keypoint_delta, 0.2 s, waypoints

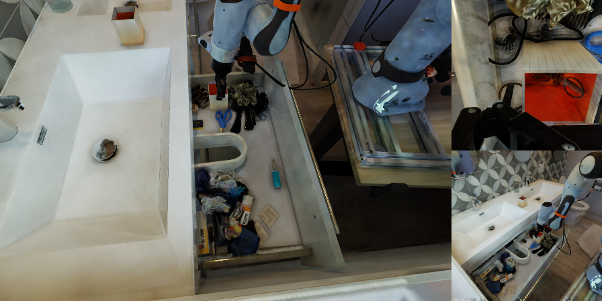R -28 623 575, -13 99 0, 9 1 -100, 85. Camera 435, 0 89 45, 100 0 0

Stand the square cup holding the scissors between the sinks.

R500502499500501499500499499
